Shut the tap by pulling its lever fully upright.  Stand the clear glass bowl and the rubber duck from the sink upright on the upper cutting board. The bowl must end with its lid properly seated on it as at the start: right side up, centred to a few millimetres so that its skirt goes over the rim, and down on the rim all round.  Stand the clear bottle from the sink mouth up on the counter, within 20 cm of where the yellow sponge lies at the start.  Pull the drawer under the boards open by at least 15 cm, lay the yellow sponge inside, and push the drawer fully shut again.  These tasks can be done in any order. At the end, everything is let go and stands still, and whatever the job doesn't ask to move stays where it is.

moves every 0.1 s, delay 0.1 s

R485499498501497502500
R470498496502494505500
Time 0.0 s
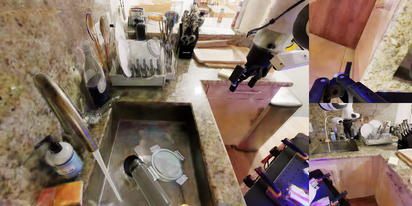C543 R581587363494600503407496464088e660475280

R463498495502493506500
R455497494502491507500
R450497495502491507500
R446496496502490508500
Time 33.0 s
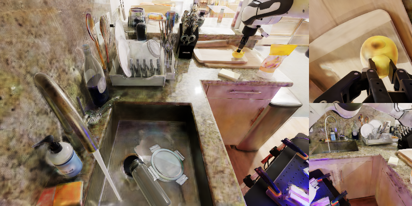C543 R644605495504598521448520417024e645524362

R494504512503497504490
R494503512503497503490
R494504511503497503490
R494504511502497503490
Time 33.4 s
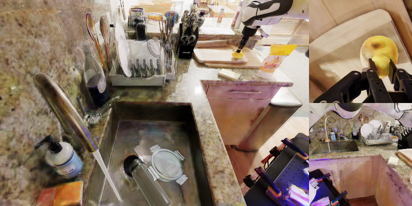C543 R644605496503597522448521417024e645525362

R496505509502498503490
R498504507
R499502504
hold
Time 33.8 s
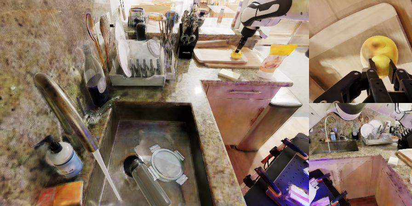C543 R643607498500597524449521417024e646527363

R498498500
R499498499
R500499498
R501500498
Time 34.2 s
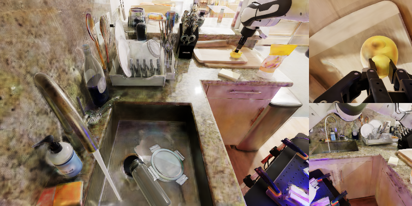C543 R643606499500597525449521417024e646527363

R501500498
R501500498
R501500498
R501500498
R501500498
R501500498499500500529
R501500498499500500529
R501500498499500500529
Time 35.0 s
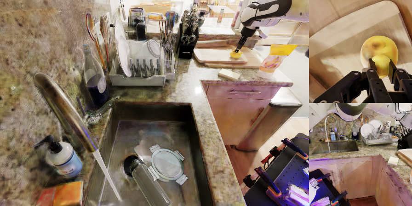C543 R643606499500597525449521417028e646527363

R500500498499500500520
R500500498499500500512
hold
hold
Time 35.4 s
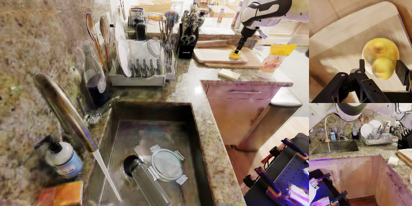C543 R643606498500597524449521417053e646527363

hold
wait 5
R500483493
R500467486
R500456467502498498500
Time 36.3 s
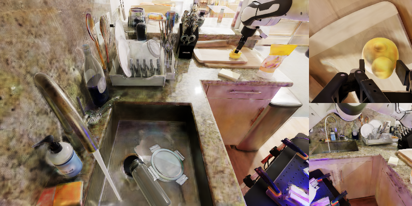C543 R643605498500597524449521417053e646525362

R500451448503496496500
R499460436506496493500
R499470430508496491500
R500481426509496490500
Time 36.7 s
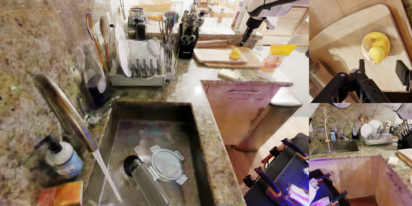C543 R642588491503595531453529417053e644509352

R502496436506497492500
R502499438507499493500
R502498440510500493500
R501495438512500492500
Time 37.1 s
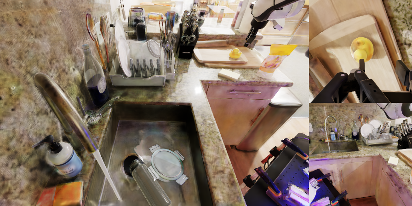C543 R642586478509593536458537417053e642496340

R498496447509500495500
R495500445510499495500
R495503445511500495500
R495507441513500494500
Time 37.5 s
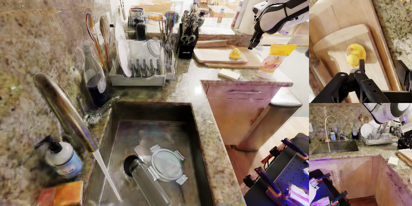C543 R643584465520586546462550422053e642487327

R492508451509499498500
R489514450509499499500
R489518451510499498500
R489522449512499497500
